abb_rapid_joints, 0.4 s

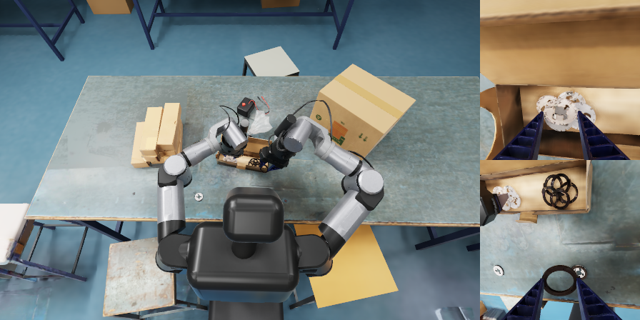R joints -96 -67 57 -100 -112 85 -16, 374 -90 161, 10 33 -94, -22 -91 -35, 37. L joints -98 34 -71 -65 80 89 47, 500 73 37, 23 9 -97, -19 -97 -13, 40. Camera -123 -6 1112, 49 2 -87, 2 -100 -2
T_ROB_R: MoveAbsJ [-96.2,-67.3,56.8,-100.2,-112.0,84.5,-16.0], vmax, fine, tool0;
T_ROB_R: g_MoveTo 36.6;
T_ROB_L: MoveAbsJ [-97.8,34.0,-70.6,-65.0,79.7,89.2,46.8], vmax, fine, tool0;
T_ROB_L: g_MoveTo 39.8;

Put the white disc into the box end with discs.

T_ROB_R: MoveAbsJ [-103.4,-61.1,62.2,-98.4,-104.5,91.8,-12.1], vmax, fine, tool0;
T_ROB_R: g_MoveTo 26.0;
T_ROB_L: MoveAbsJ [-99.5,34.1,-69.6,-64.5,80.3,91.6,47.2], vmax, fine, tool0;
T_ROB_L: g_MoveTo 47.5;
